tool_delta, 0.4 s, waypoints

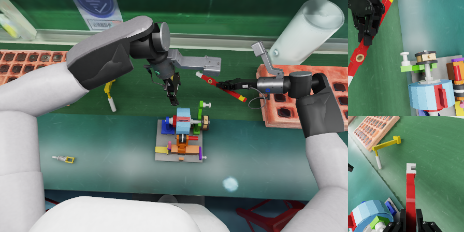R 180 634 351, -82 51 26, 55 58 60, 14. L 12 583 292, 24 97 -1, -13 3 -99, 69. Camera 841, 0 94 33, 100 0 0

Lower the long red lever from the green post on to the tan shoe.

R500500500500500500486 L522450538528515531501
